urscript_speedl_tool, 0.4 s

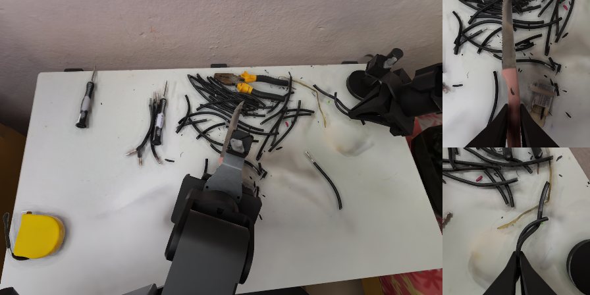R 306 419 238, -43 88 18, 39 0 92, 4. L 36 399 82, 13 84 52, 96 3 -29, 14. Camera 459, 9 93 35, 100 -10 0

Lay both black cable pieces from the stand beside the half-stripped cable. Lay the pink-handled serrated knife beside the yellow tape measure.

speedl(in_tool([-0.041, -0.180, 0.001, -0.24, 0.01, 0.42]), a=5) # right
rq_move(255) # right
speedl(in_tool([-0.155, -0.202, -0.087, 0.10, -0.01, -0.21]), a=5) # left
rq_move(234) # left
